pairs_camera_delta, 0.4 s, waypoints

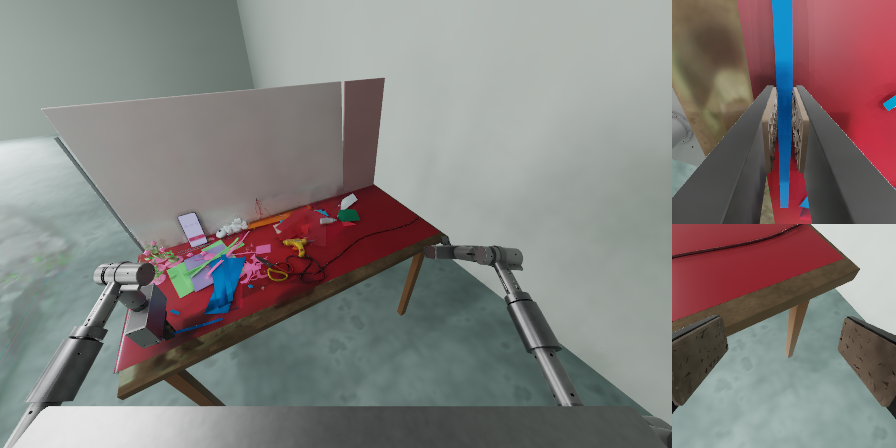R 404 106 921, 0 7 100, 100 -2 0, 78. L -524 345 717, 1 77 64, -42 -57 70, 9. Base. Camera 754, -1 -78 -63

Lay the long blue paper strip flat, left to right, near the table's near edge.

R: rotation rx=+0.0 ry=+0.0 rz=+0.1 | L: position x=+1 y=+15 z=+13 rotation rx=+0.2 ry=+0.1 rz=-0.2 grip=-5
